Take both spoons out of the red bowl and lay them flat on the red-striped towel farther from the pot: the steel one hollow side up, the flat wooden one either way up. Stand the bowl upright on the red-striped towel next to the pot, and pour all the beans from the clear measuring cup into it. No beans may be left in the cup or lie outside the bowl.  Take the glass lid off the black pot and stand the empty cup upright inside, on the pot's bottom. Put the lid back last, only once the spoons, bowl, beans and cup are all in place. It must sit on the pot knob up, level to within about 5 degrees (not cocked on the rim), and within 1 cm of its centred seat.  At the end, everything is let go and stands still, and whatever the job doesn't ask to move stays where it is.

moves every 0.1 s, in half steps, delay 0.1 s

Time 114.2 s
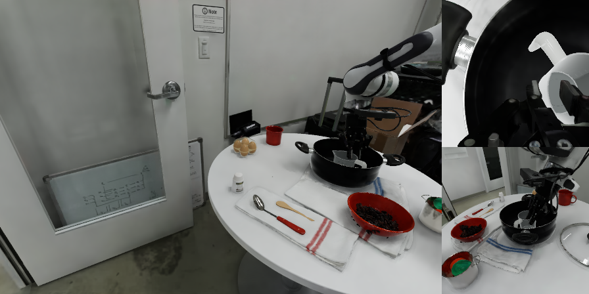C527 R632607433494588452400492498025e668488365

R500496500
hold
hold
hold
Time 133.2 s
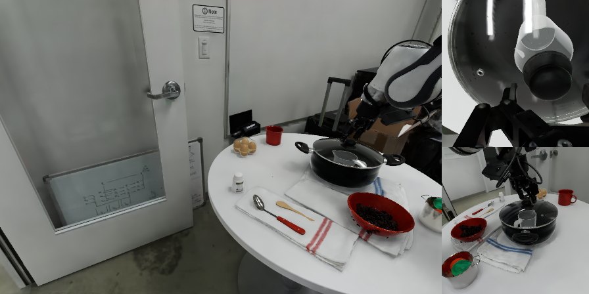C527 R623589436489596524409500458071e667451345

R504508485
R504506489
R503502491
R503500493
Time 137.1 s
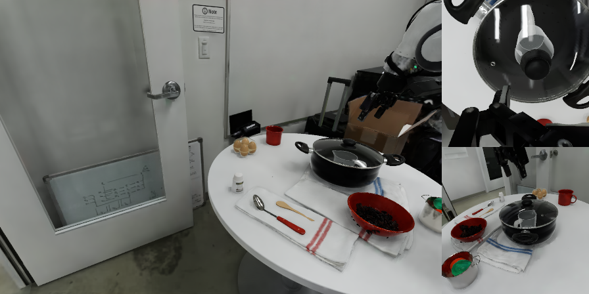C527 R627565426489597522409499458084e675435328

hold
hold
hold
hold
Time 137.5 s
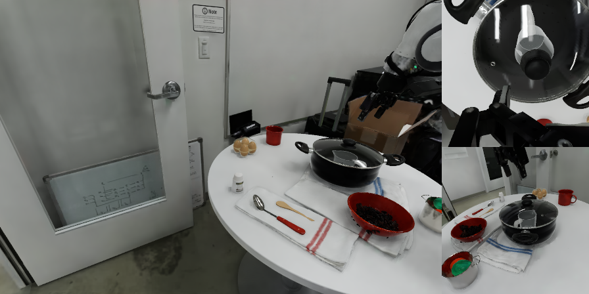C527 R627565426489597522409499458084e675435328

done
